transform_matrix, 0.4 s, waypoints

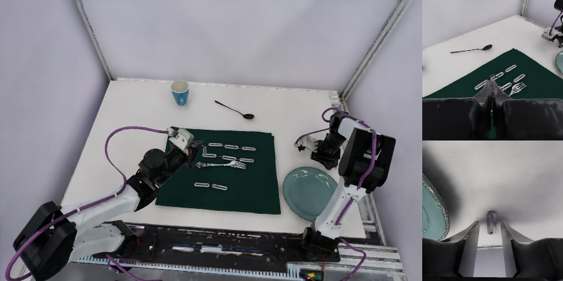R 333 -451 13, -2 1 -100, 95 -30 -2, 32. L 288 65 220, 77 -64 -2, -64 -77 0, 1. Camera -162 28 930, 55 0 -84, 1 -100 1
right matrix: 0.297 0.955 -0.022 0.333 0.955 -0.296 0.012 -0.451 0.005 -0.025 -1.000 0.013; gripper: 0.032
left matrix: 0.015 -0.636 0.772 0.288 -0.014 -0.772 -0.636 0.065 1.000 -0.001 -0.021 0.220; gripper: 0.001

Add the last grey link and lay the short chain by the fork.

right matrix: 0.297 0.955 -0.018 0.334 0.955 -0.297 0.009 -0.451 0.004 -0.020 -1.000 0.012; gripper: 0.018
left matrix: 0.015 -0.636 0.772 0.288 -0.014 -0.772 -0.635 0.065 1.000 -0.001 -0.021 0.220; gripper: 0.000
